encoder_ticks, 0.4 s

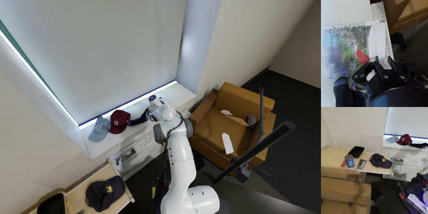R joints -59 57 -1 -75 -26 137 -88, 695 350 19, 30 -19 -94, -68 -73 -7, 40. Camera -104 102 1034, 65 23 -73, 33 -94 0
1381,2692,2040,1192,1747,3611,1043,40

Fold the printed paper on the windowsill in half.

1384,2693,2037,1195,1744,3608,1050,0
